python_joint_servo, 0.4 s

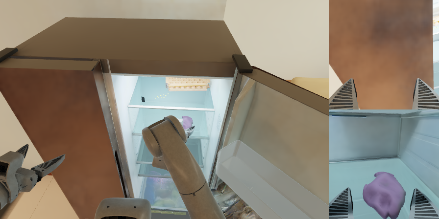R joints 102 25 -160 -134 -134 53 0, 641 -191 52, 89 -25 -37, -27 -96 0, 119. L joints 129 14 -163 -150 -132 58 -21, 248 331 284, 93 0 -36, -11 -96 -26, 119. Camera -197 -103 851, 78 2 -63, 2 -100 0
right.servo_j([1.788, 0.431, -2.791, -2.336, -2.337, 0.917, -0.008])
right.gripper.move(0.119)
left.servo_j([2.249, 0.239, -2.839, -2.626, -2.307, 1.013, -0.365])
left.gripper.move(0.119)

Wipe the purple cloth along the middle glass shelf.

right.servo_j([1.595, 0.426, -2.920, -2.167, -2.411, 0.932, -0.017])
